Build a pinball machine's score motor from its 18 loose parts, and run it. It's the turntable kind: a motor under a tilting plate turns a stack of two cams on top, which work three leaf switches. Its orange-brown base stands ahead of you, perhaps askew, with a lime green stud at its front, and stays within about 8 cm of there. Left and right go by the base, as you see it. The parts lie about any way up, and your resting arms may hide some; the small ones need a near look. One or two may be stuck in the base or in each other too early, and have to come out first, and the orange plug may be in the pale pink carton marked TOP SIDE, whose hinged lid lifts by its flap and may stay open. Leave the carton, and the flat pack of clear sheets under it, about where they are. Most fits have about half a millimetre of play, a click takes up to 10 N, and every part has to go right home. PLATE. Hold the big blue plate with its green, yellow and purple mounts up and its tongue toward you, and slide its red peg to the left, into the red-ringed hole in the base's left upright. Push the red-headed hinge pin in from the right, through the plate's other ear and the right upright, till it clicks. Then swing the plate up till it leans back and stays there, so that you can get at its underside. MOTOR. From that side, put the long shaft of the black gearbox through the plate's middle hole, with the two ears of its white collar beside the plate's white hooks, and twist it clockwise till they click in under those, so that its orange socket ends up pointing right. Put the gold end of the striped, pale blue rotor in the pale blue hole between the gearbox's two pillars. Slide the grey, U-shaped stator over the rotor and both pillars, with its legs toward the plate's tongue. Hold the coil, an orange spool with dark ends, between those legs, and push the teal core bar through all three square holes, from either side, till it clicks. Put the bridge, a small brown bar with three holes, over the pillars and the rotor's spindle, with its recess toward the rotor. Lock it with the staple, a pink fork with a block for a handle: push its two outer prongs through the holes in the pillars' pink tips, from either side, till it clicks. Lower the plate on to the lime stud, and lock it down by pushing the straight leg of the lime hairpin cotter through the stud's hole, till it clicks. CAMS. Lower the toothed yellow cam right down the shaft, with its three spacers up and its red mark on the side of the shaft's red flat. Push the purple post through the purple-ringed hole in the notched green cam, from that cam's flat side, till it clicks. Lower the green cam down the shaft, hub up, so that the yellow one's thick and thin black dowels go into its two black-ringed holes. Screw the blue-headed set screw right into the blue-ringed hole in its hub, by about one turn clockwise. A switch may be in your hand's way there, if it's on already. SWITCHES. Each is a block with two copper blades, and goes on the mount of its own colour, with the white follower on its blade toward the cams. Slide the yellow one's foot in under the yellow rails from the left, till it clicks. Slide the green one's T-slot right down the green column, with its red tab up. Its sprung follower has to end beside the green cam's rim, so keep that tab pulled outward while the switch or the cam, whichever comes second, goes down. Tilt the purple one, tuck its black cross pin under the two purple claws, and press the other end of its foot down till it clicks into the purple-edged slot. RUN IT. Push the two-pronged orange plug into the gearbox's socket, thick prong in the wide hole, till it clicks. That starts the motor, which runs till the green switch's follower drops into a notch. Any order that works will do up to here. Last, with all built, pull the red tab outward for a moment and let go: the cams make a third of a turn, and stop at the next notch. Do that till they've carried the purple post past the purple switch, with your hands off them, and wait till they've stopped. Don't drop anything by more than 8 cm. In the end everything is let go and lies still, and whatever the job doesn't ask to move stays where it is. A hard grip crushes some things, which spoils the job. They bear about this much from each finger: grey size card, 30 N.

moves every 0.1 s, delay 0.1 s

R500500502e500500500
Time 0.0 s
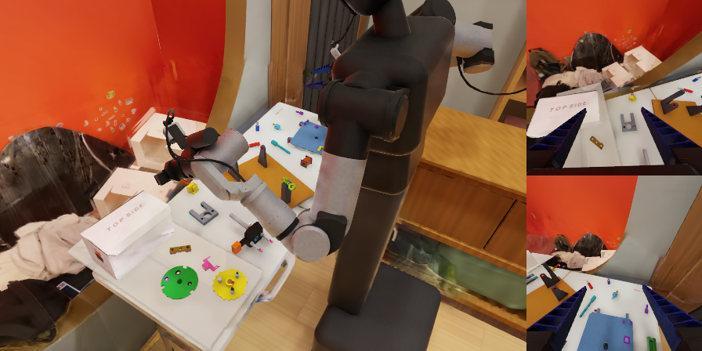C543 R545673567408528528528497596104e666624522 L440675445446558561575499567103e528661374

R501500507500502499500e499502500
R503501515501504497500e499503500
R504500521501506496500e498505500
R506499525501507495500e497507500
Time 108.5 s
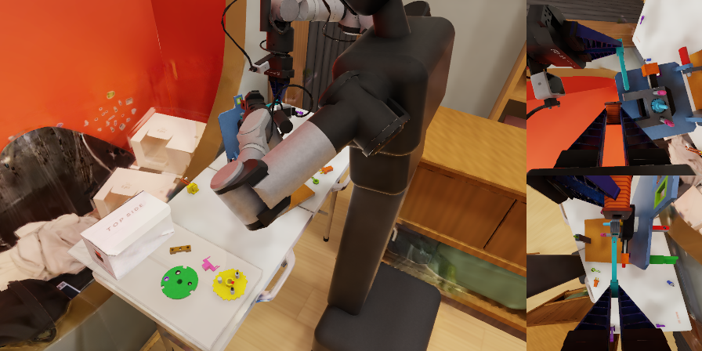C543 R514673525494593464436524573013e579610562 L491665510487530595501595470026e492634378

L502498501
L501498500
L501499500
hold
hold
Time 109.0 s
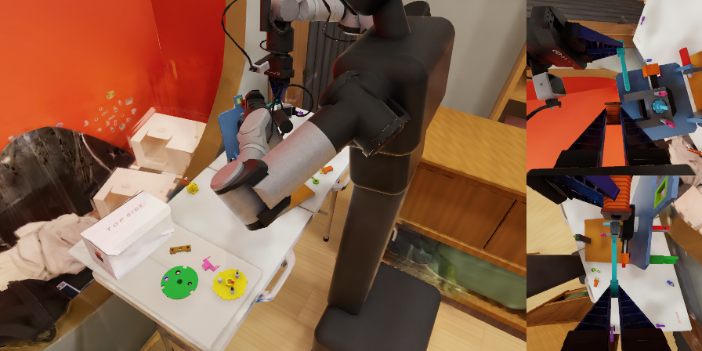C543 R514673525494593464436524573013e579610562 L492664510488530595501595470026e492634378

hold
R501500499501502499490 L499502498
R501500499501503498490 L498504496500501501490
L498506497
L499508498
L501506500502499498490
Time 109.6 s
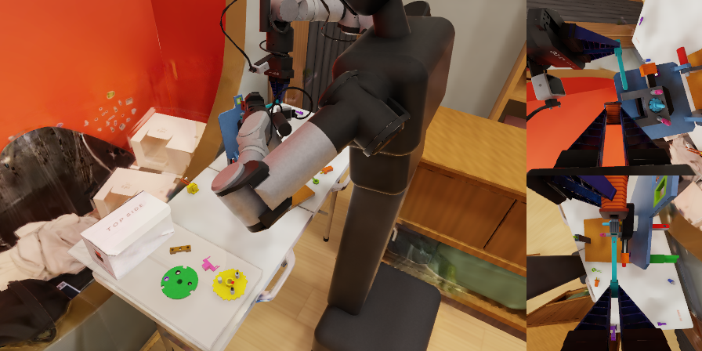C543 R515673525495594465437524574013e579610561 L491666509488529595500596470026e493635377

L501504500503498496490
L500503499504498494490
L499502499506498493490
Re500494501 L498505498505498494490
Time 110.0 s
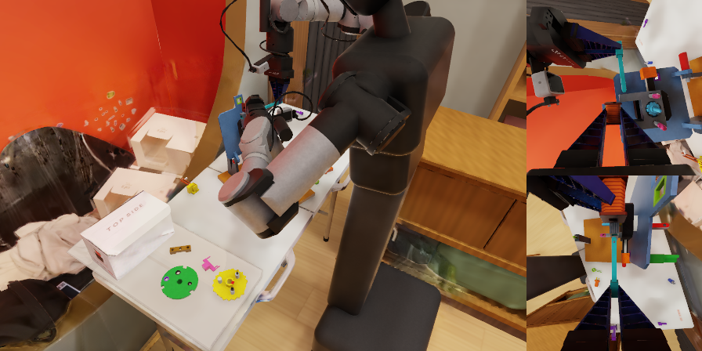C543 R515673525495594465438525574013e579609561 L492667509488525596506597476026e497639375

Re500494501 L499507498503498495490
L499507498501499497490
L500508498
L500505499
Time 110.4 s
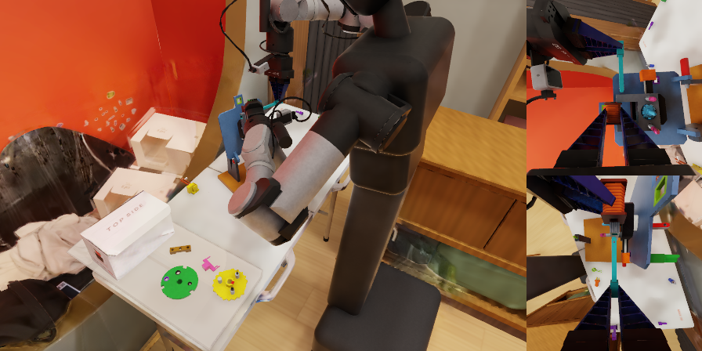C543 R515673525495594465438525575013e578608562 L492669508488522597512597480026e502644374

L500505499
L500505499
L500506499
L500506499
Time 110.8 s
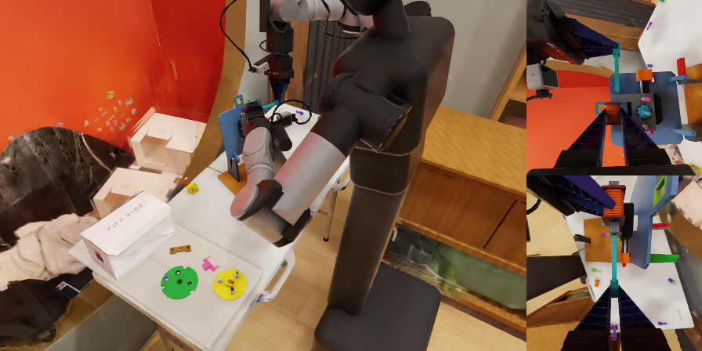C543 R515673525495594465438525575013e579608562 L492671508488522597512597480026e503645374

L500506499
L500505499
L500503499
hold
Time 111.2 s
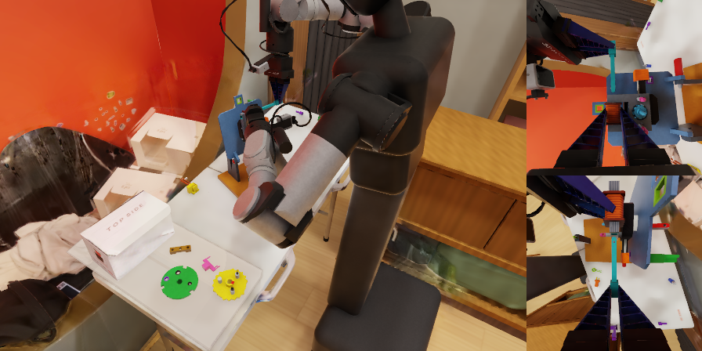C543 R515673525495594465438525574013e579608562 L492673507488522597512597480026e504646373

hold
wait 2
R497500497 L500500500
R493501495 L500499501500499501490
R492501494
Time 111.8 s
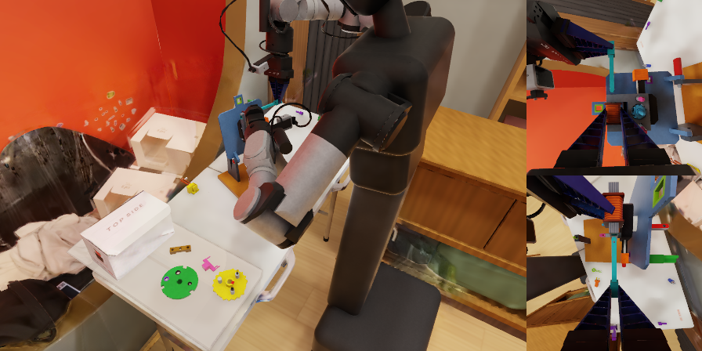C543 R514673524495594465438525574013e578608561 L492673507488522597512597480026e504646373

R494500495
R495500495
R495500495
R494500495
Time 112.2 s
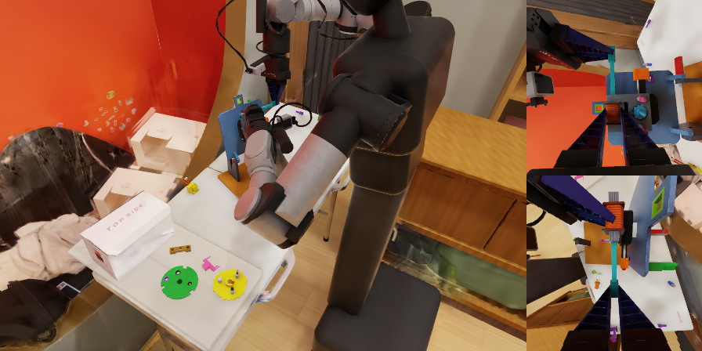C543 R512673522495594465438525575013e575608560 L492673508487522597512597480026e505646374

R494501495
R496501496
R498500498
hold
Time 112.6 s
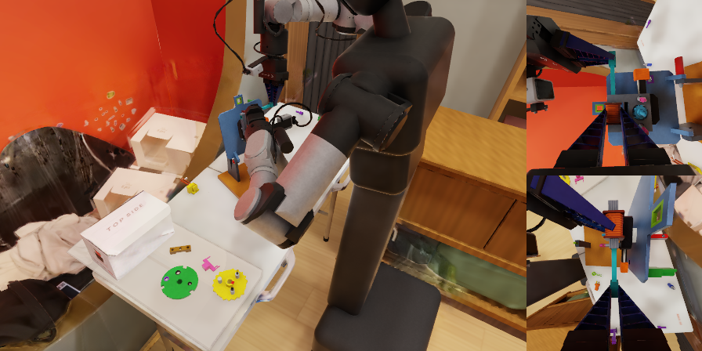C543 R510673521495594465438525575013e573609559 L492673508487522597512597480026e505646374

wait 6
R497500497
R493500494
R489500491
R486500489
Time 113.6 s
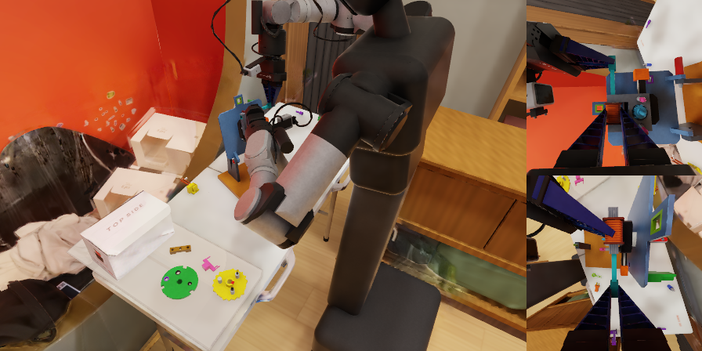C543 R508673519495594465438525575013e571609558 L492673508487522597512597480026e505646374

R491500493
R493500494
R492500493
R491500493
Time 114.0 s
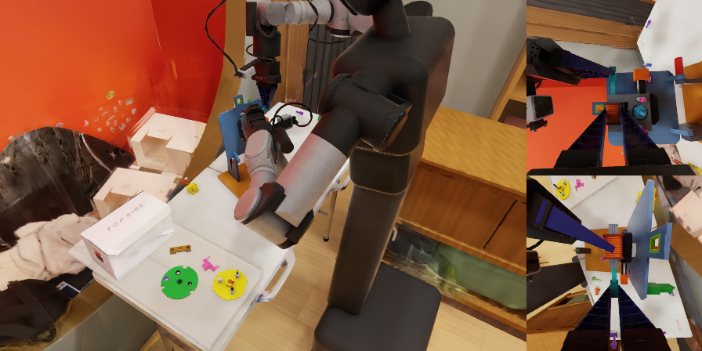C543 R504673516495594465438525575013e567609555 L492673508487522597512597480026e505646374

R495500496
R496500496
R495500496
R494500495500500499490
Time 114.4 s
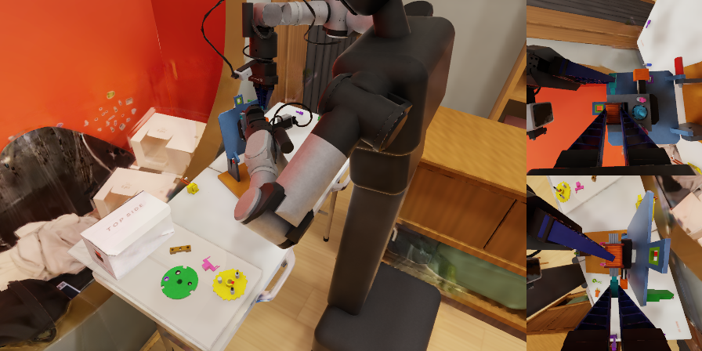C543 R501673514495594465438525575013e564609553 L492673508487522597512597480026e505646374

R495500496
R495500496
R496501497
R498501498
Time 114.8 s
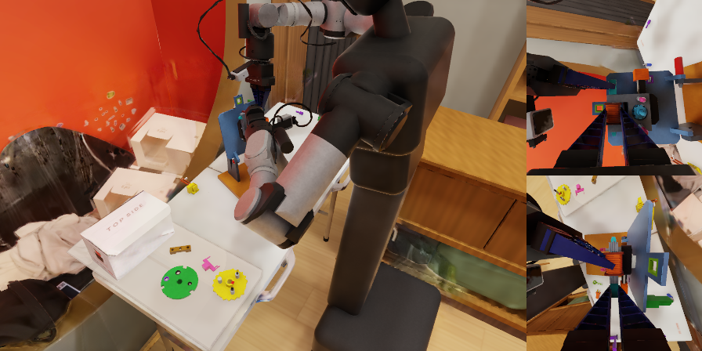C543 R499673513496594465439525575013e562609551 L492673508487522597512597480026e505646374

R498500499
R499500499
hold
hold
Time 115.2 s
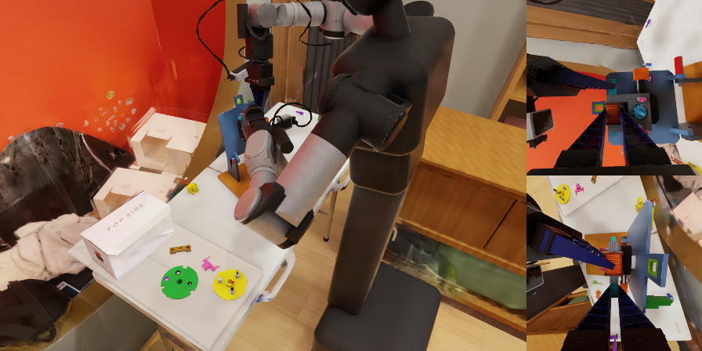C543 R499673513496594465439525575013e561609551 L492673507487522597512597480026e505646374

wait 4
R500500500
R500500500499499501514 L500500500500500500514
R500500500499499500513 L500500500500500500512
R500500500499500500510 L500500500500500500510
L497503499
L497503499
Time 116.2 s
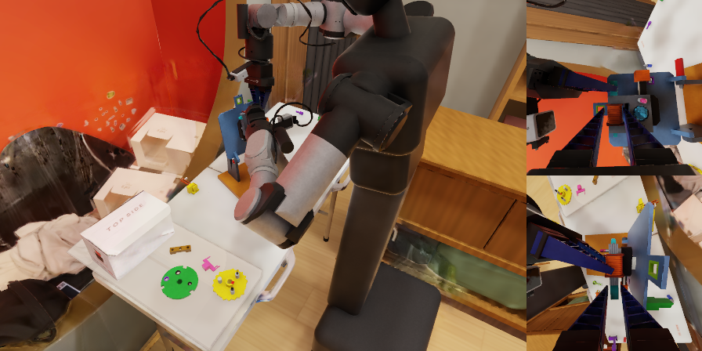C543 R499673512496593464438526574025e561609551 L493672508487521597512597480037e505646373

L498502499
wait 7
R501493503 L501499494
R501487505 L501497488
R510479502495509500500 L501496478501497497500
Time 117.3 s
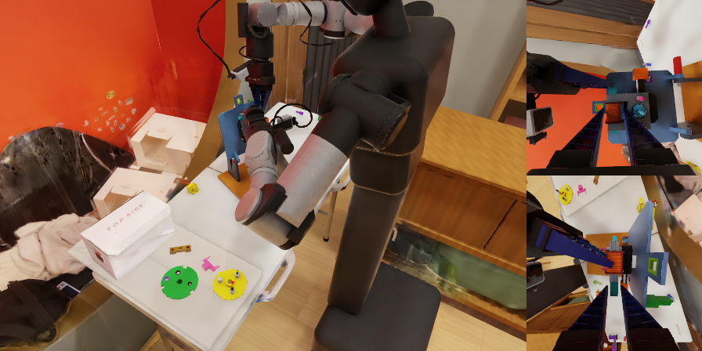C543 R499672513496593464438526574025e563609552 L492673506487522597512597479037e506646372

R520475498489518499500 L500494472502495494500
R530484488486527496500 L491500468504487487495
R534493476484533494500 L481503467506479482495
R529503478482537496500 L473510460506473478500
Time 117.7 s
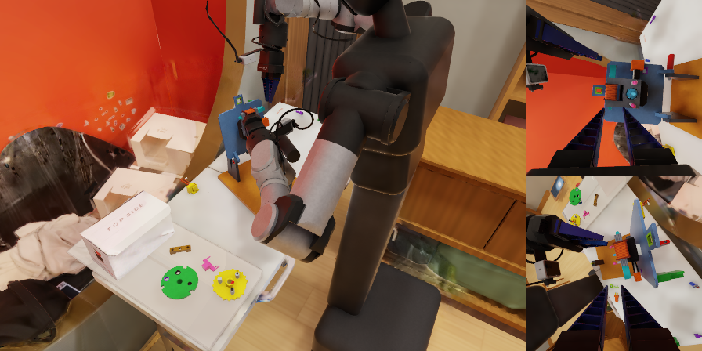C543 R508664510486587452466541585025e577608560 L489673494476521595527595486034e517647363

R520508485481540498500 L466511455506470477500
R514513492478539500500 L463514452506468477500
R511515497476538502500 L464515452507469478500
R508515500478532504500 L466518450508468478500
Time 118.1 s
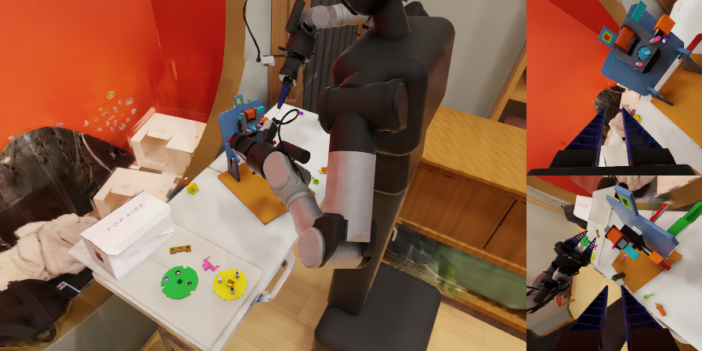C543 R515667506455570444515567572025e603612566 L475679475445528579558580513032e539653360

R507512497481525507500 L467519450509467479500e542515519
R504508497487517507500 L470522451511466478500e539518527
R503505497492510505500 L471525451512465478500
R501502497496505503500 L472531453513464478500
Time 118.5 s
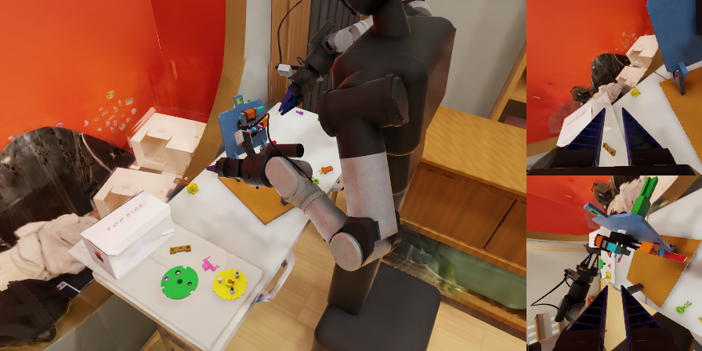C543 R516671505431552449528584547025e621614565 L461689454424541550565555553032e555660369

R502502498 L474535456515463478500
L475538460514462478500
L476541463513462478500e471516537
L477542466512463478500e457511528
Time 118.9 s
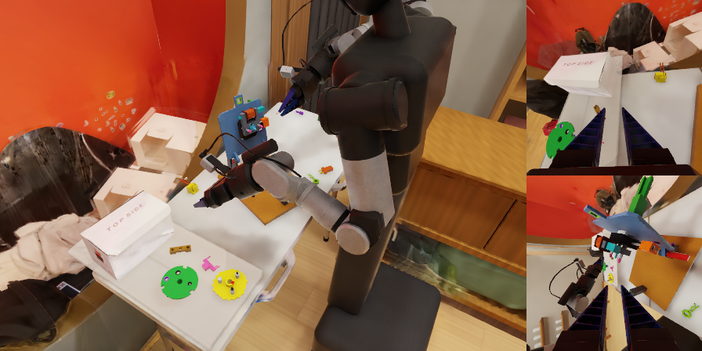C543 R516671505429549450528585545025e623614564 L452706435423562516536522591032e557667387

L476543465510464478500
L481538472510470481500
L486533476509476484500e458497507
L490523483505485489500e467494492
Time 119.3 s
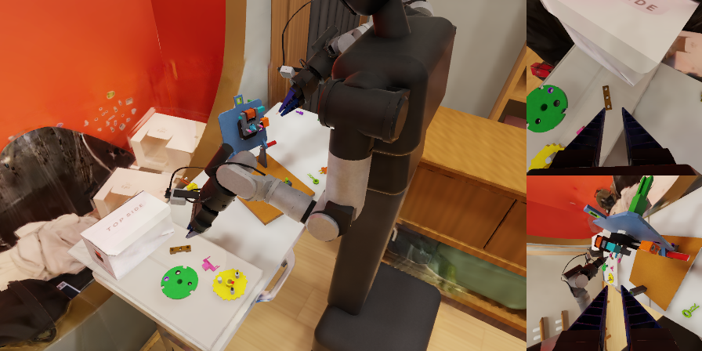C543 R516671505429549450528585545025e623614564 L444724422444583494493503600032e541670397

L490512490501493495500
L495505500501498498500
L497500501e496498496
L497497502e498499495
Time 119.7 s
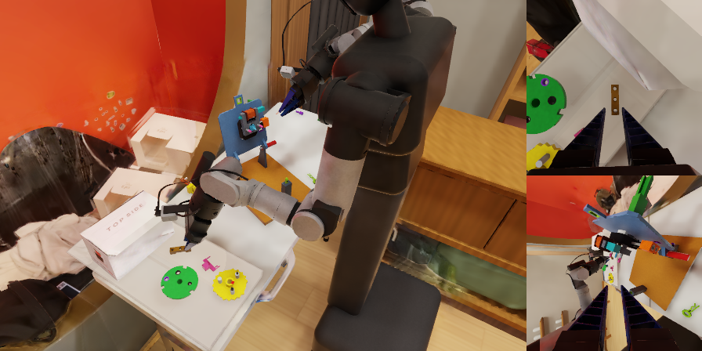C543 R516671505429549450528585545025e623614564 L442730418452587491483501599032e533669396

L498498502
L499498502
L499498501
L499498501
hold
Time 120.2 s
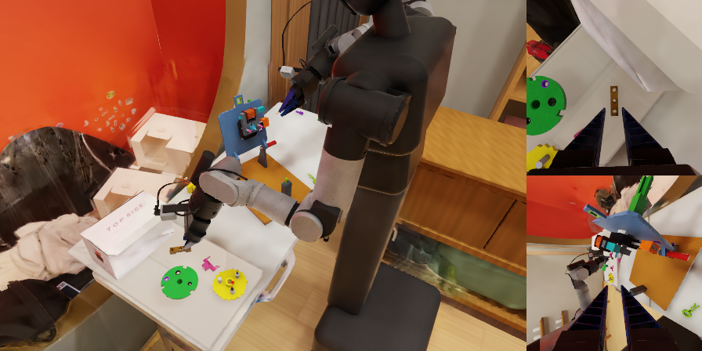C543 R516671505429549450528585545025e623614564 L442729418451587491483501599032e532669395

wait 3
L497505500
L495510500
L493512500
L492512500e488495489
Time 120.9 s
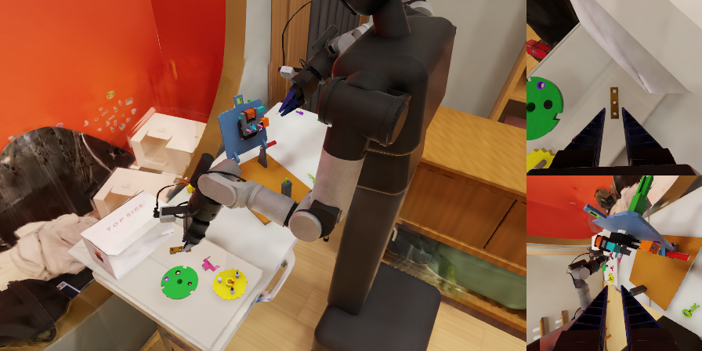C543 R516671505429549450528585545025e623614564 L441732418451587491483501599032e531668395

L493510500e488494487
L495507499
L497503502
L498501501
